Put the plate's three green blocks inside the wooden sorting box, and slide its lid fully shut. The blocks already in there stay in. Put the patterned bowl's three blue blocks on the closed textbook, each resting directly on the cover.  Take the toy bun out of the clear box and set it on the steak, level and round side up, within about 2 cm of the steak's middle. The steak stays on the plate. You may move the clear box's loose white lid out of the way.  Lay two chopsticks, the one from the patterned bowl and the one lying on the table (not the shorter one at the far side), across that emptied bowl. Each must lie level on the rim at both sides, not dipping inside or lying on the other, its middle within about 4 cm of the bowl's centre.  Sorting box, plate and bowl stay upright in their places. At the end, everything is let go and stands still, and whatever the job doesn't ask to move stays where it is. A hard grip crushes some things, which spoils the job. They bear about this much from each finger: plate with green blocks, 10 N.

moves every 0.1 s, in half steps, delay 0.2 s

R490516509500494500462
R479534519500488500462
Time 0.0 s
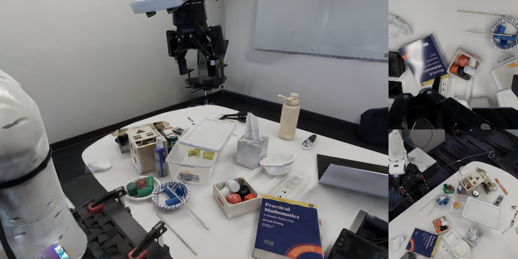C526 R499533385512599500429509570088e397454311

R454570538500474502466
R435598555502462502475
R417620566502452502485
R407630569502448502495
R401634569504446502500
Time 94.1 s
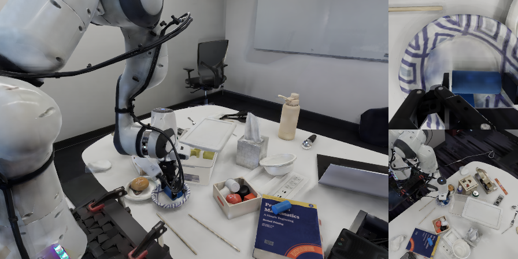C526 R470657428500600500438500578066e455490394

R500500496500500500460
R500500496500500500460
R500500496500500500460
R500500496
R500502496
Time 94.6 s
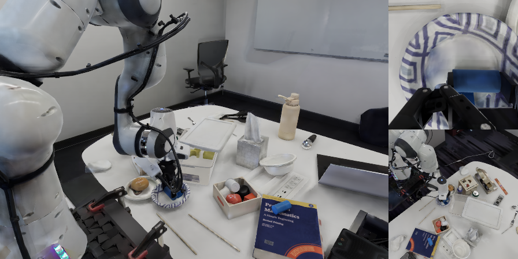C526 R470657428500600500438500579060e454490395

R500502496
R498502496
R498502496
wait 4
R498482496
R498466494
R496444494
R498424496
R506408498
R512400493
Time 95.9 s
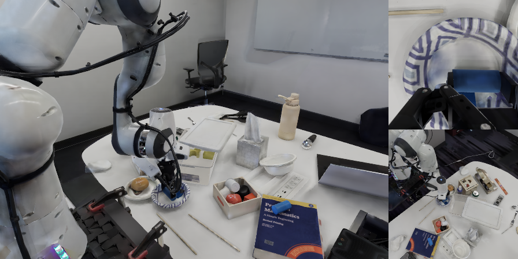C526 R469654427500600500439500579060e453487393

R539406478
R564414463
R601428443
R626438429
R642448420
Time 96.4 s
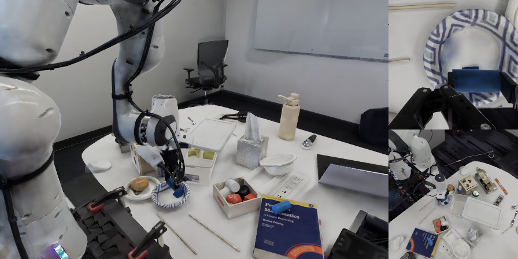C526 R478643424501600500440501580060e455478384

R648452420500494502490
R650458424500494502490
R651462430500492502490
R653466434500492502490
R655468434500492502490
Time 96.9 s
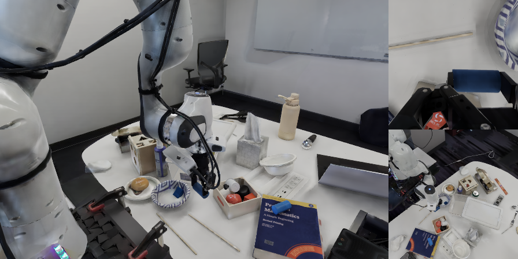C526 R505637407501600500441501581060e466475369

R659474434500492500490
R661482434500494500490
R661490435500494502490
R663496435500494502490
R663504437502494502490
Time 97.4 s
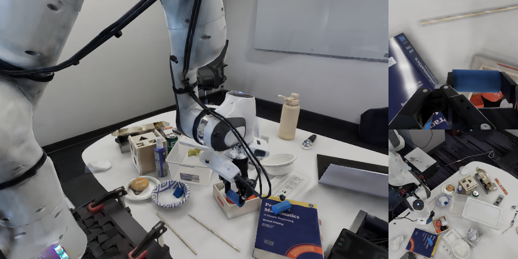C526 R533633391501600499440501580060e475477356

R663512439502496502490
R634538461
R607564482
R562568499502496504490
R528562507502496504490
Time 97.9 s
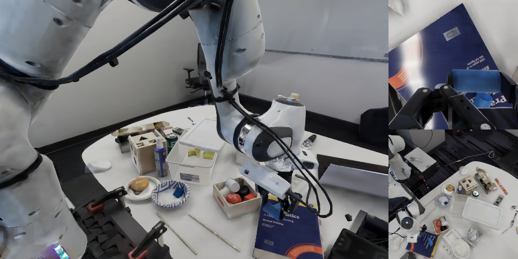C526 R557637379501600498440502580060e484485349

R514538505
R516516505
R522500505
R522496505
R522496505504496498514
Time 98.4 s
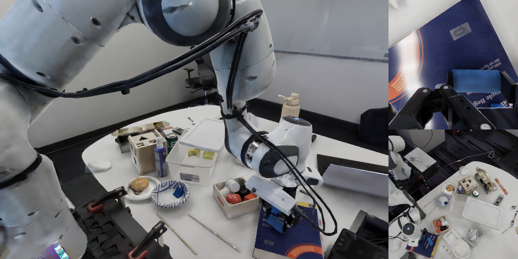C526 R558646379499600498440500580060e489494349

R522496505504496498510
R522496505504496498510
R522494505
R522492505
R518492503
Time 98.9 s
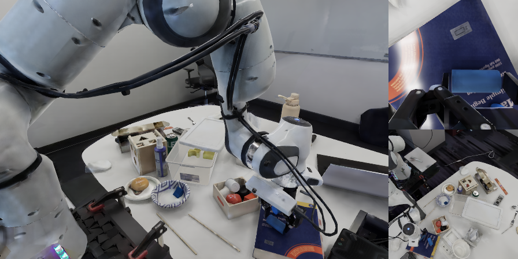C526 R558647379499600499439500579070e490494349

R512494501
R506498500
hold
hold
hold
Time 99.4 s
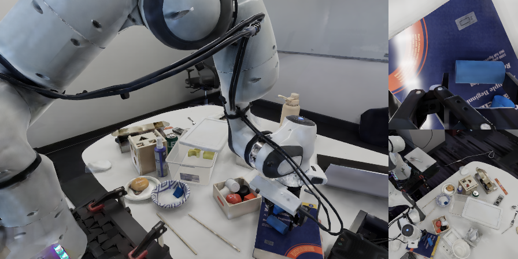C526 R561646379500600501438500579070e490494348

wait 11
R492476496
R484452493
R476414495
R464382496
R433392524500500500470
R404418547502500498470
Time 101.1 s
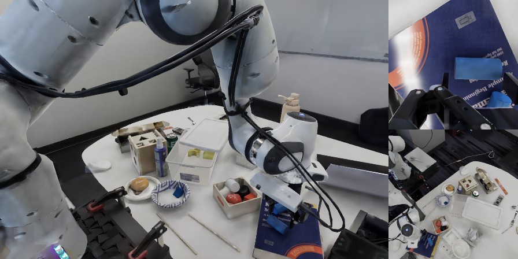C526 R561640380500600500438500578070e487490348

R365460569504500498474
R344492582504500496483
R332508587506502494493
R328512583506502492500
R332510575503502490500
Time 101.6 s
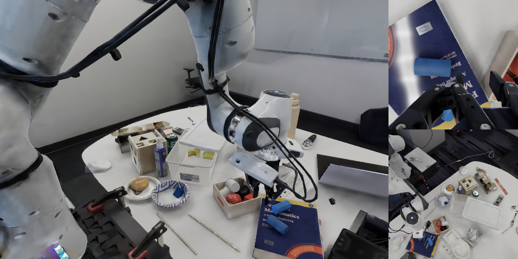C526 R541633394500600502435499576040e479480354

R337508569503502490500
R341504568503500490500
R343504570505500490500
R345504570505500490500
R346504572505502490500
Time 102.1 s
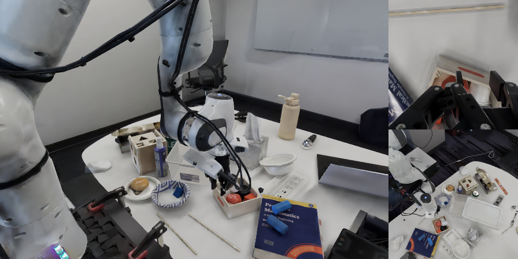C526 R510639411503600504433499574040e469478369

R353504570505502490500
R361508567505504490500
R394506550506504492500
R428506532506506494500
R469504512506508496500
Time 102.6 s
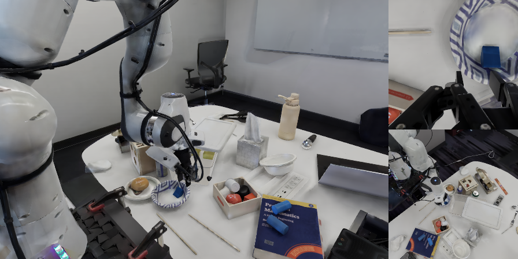C526 R480641427507600506430500571040e454478384

R498500496504508496500
R509498489504508496500
R510498491504508496500
R506498494504506496500
R502498496504506498500
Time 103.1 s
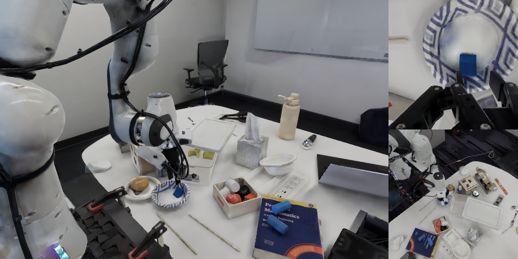C526 R476642429508600506430501572040e448478389

R500498496504506498500
hold
hold
hold
hold
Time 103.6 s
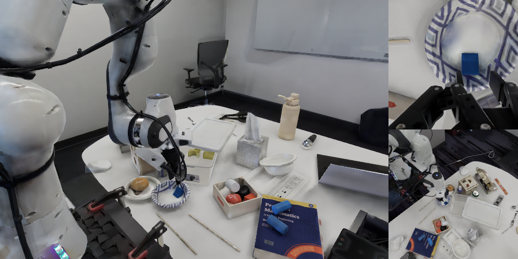C526 R476642428509599508432500573040e448479389

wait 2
R504524508
R507550516500498500500
R511576519
R513594523
R509596520
R505592514
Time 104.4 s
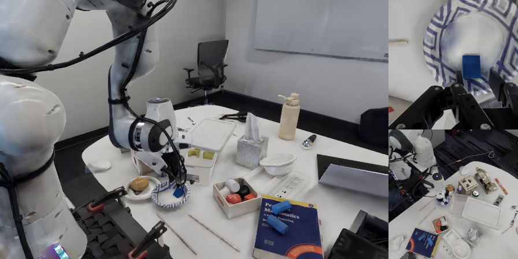C526 R477648429509599508432501573040e449484392

R503566514
R501540514
R501520516
R501506516
R499502514
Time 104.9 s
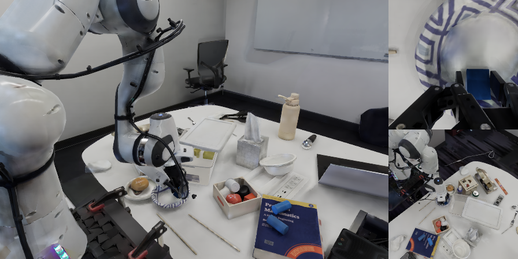C526 R478659429510599507432501573040e452494398

R499502512
R496504508500498502460
R496504504500498502460
R498504500498500502464
R500504498498500502471
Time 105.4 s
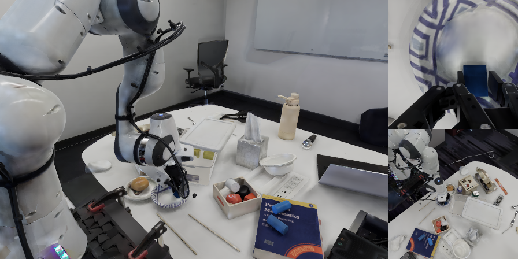C526 R478659431510599509432500573029e452494398

R500504498498500502471
R500504498498500502471
R500504498
R500504498
R500504498
R500504498
R500504498
R500504498
R500504498
R500504498
R500504498
R500504498
R500504498
R500504498
R498486494
R493470490
R493448490
R491428486
R495410482
R497402478
R516400467494498504490
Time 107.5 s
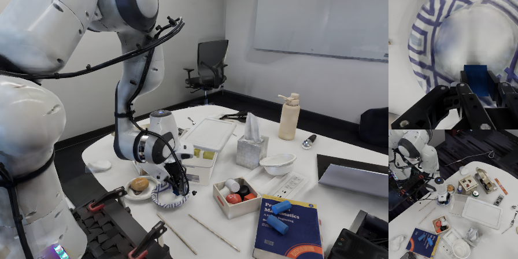C526 R478654432510599509432500573029e452490396

R534402456492498506490
R575404438489496513490
R606408424485494515490
R634416415485494517490
R652426416485494517490
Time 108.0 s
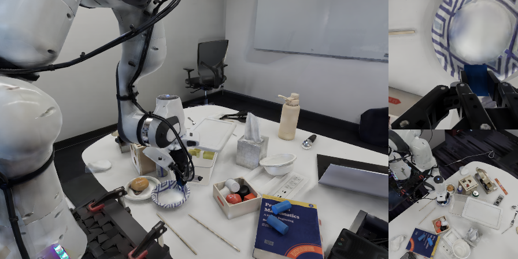C526 R486641427505600504434500575029e455479384

R654444420485492515490
R652458426487492515490
R649474430487490515490
R651486434487492515490
R653500436487492515490
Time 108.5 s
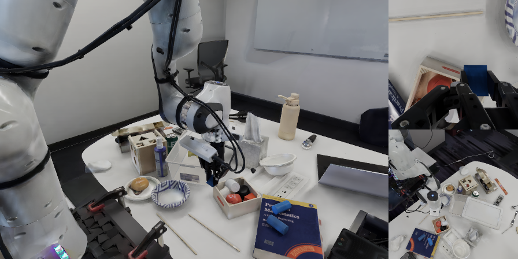C526 R516630411495600495434500575029e468475367

R657510436487494517490
R661518434487494517490
R667522431485494517490
R669528431485496517490
R671532431485496517490
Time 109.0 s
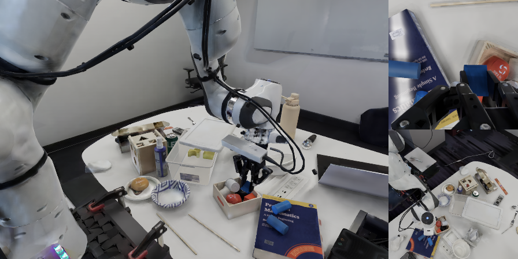C526 R544629398486598487433500574029e479485361

R669540435485496517490
R661546439485496517490
R624542457489496513490
R599560477492494506490
R580574490496494502490
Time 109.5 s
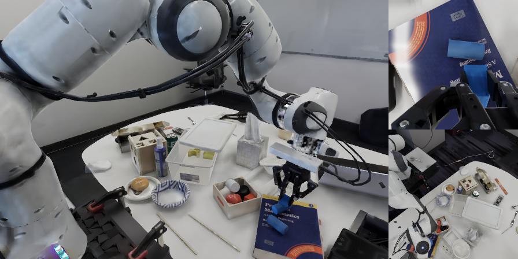C526 R570634385475595479433499574029e490506360

R546572492496494500490
R519566489
R509544485
R509520487496496498490
R515504489496496496490
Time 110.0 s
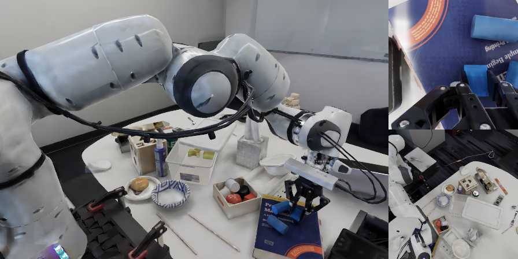C526 R575647385473594478433498574029e494526361

R513504487496496496490
R513504487496496496514
R513504487496496496511
R513504487496496496511
R513502487496496496500
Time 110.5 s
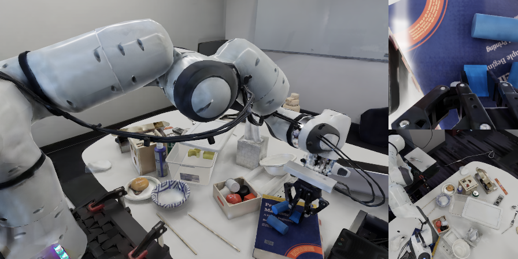C526 R575647385473594478433498574036e494527361

R511500489
R510498493
R506498498
hold
hold
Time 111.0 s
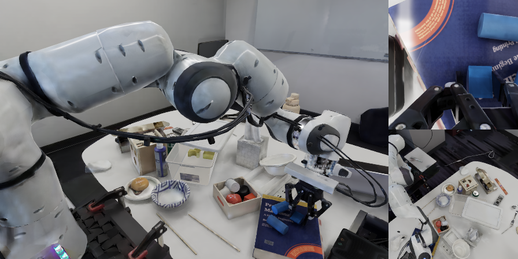C526 R577648384475594476432500573040e494528361

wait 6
R498482502
R496462504
R499428510
R497398516
R461398516504482504482
R423412512508464506482
